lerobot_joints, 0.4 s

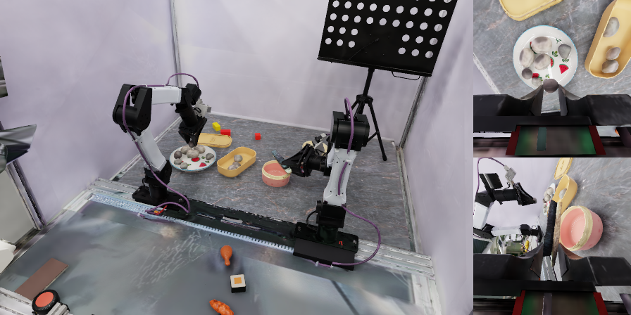R joints 4 91 20 44 -66 41, 245 -118 103, 30 94 -18, 33 -28 -90, 32. L joints -5 73 53 -46 0 5, 259 282 120, 40 -5 -91, -17 -98 -3, 32. Camera -778 -256 817, 79 26 -56, 32 -95 0
{"right_j1.pos": 4.3, "right_j2.pos": 91.5, "right_j3.pos": 20.2, "right_j4.pos": 43.9, "right_j5.pos": -65.7, "right_j6.pos": 41.3, "right_grip.pos": 38, "left_j1.pos": -5.1, "left_j2.pos": 72.6, "left_j3.pos": 53.1, "left_j4.pos": -46.4, "left_j5.pos": 0.1, "left_j6.pos": 5.1, "left_grip.pos": 38}

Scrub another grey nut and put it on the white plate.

{"right_j1.pos": 4.3, "right_j2.pos": 91.5, "right_j3.pos": 20.2, "right_j4.pos": 43.9, "right_j5.pos": -65.7, "right_j6.pos": 41.3, "right_grip.pos": 0, "left_j1.pos": -0.8, "left_j2.pos": 77.6, "left_j3.pos": 41.2, "left_j4.pos": -29.2, "left_j5.pos": -1.8, "left_j6.pos": 11.3, "left_grip.pos": 0}
